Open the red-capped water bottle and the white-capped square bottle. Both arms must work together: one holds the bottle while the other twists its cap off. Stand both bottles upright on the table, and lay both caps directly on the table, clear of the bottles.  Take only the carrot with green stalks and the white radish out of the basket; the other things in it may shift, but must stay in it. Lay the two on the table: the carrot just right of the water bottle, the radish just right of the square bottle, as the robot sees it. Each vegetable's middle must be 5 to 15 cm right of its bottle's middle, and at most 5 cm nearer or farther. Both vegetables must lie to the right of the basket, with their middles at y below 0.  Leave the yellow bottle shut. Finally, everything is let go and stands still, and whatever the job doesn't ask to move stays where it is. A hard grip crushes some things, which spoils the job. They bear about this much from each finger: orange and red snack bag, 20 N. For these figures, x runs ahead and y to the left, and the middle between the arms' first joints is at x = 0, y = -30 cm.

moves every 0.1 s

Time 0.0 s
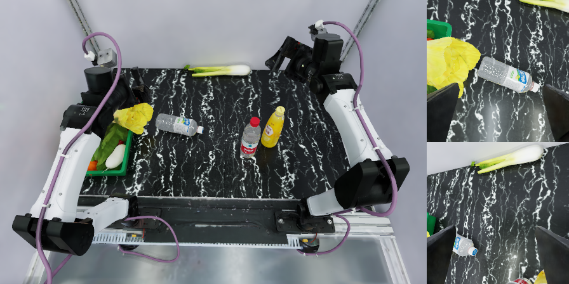C559 R554635406470535589587548511088 L437641381504543590597476507089

L503507503498507504500
L506515506496514508500
L509522508495520511500
L510525509494524513500
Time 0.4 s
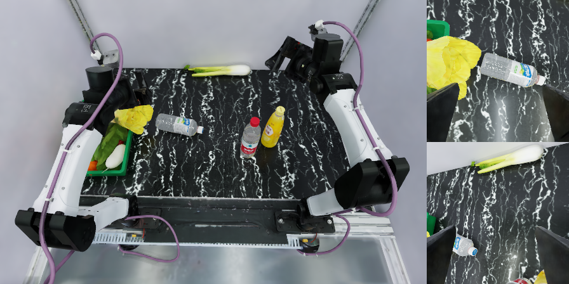C559 R554635406470535589587548511088 L438646383511548587598483497089

L512524509495526513500
L513520510496527513500
L513520509496528513500
L513519509496528513500
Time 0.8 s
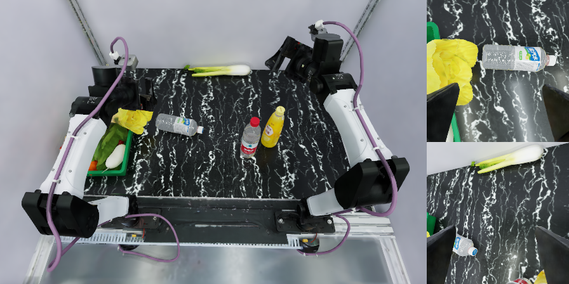C559 R554635406470535589587548510088 L441654386524556579597494475089

L512518508496528513500
L512514508497528512500
L512510509498528512500
L512507509499528511500
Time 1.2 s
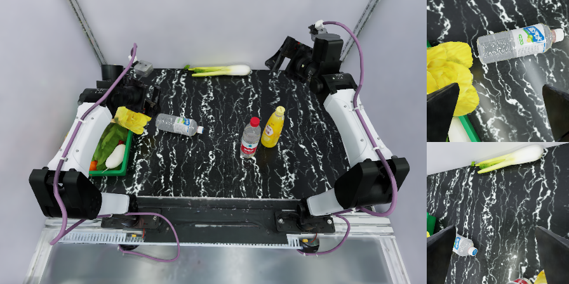C559 R554635406470535589587548510088 L444663388535566567588502452089

L511508509498528511500
L511510508498528511500
L511512508497528511500
L512513507497529511500
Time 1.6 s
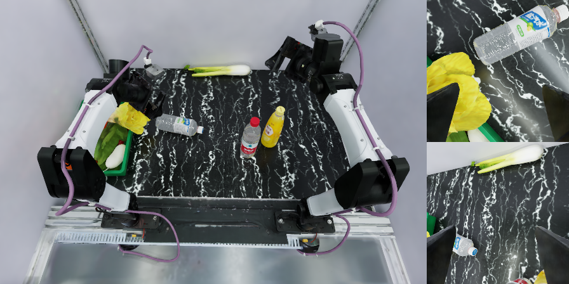C559 R554635406470535589587548510088 L445670391541574554573509433089

L511513507496529511500
L513513506496529510500
L514514505495529510500
L514514504495529509500
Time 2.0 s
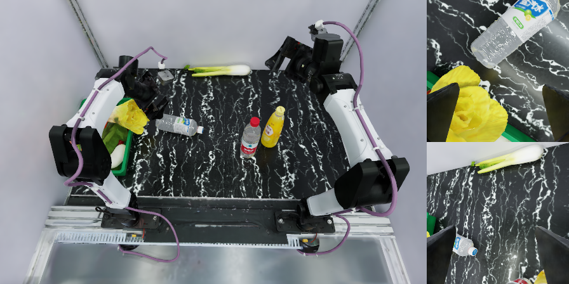C559 R554635406470535589587548510088 L447676394543582539553512416089

L513515503495529509500
L512516503494529509500
L512516502494529509500
L511516502494529509500
